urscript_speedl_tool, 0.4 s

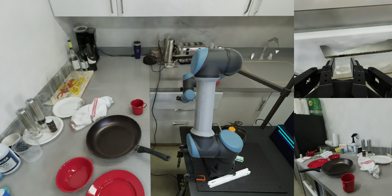R 307 874 1067, 7 71 70, 99 0 -11, 32. Camera 801, 0 62 78, 100 0 0

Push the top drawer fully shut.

speedl(in_tool([0.006, -0.001, 0.006, 0.00, 0.00, 0.00]), a=5)
rq_move(158)
